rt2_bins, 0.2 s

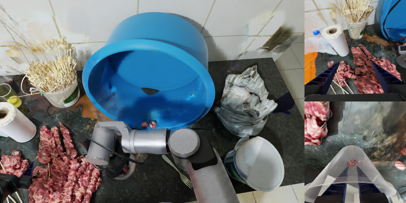R 302 -25 40, -12 -17 -98, 82 -58 0, 27. L 343 331 196, 80 -19 -58, -25 -97 -2, 103. Camera 152 -9 959, 43 -17 -89, -15 -98 12

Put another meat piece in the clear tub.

0 137 138 173 127 129 128 187 128 128 128 128 128 128 0
